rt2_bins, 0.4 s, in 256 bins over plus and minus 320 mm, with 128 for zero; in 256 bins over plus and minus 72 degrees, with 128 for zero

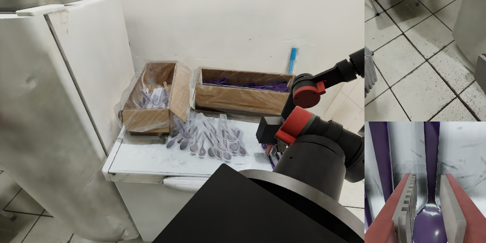R 131 -586 24, 0 -1 -100, 77 64 -1, 16. L 540 387 -181, 74 0 -68, -3 -100 -3, 70. Base. Head -48 40. Camera 82 -43 547, 53 -56 -64, -74 -68 -1

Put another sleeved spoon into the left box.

0 128 128 137 128 128 128 104 128 128 128 128 128 128 0 128 128 128 128 128
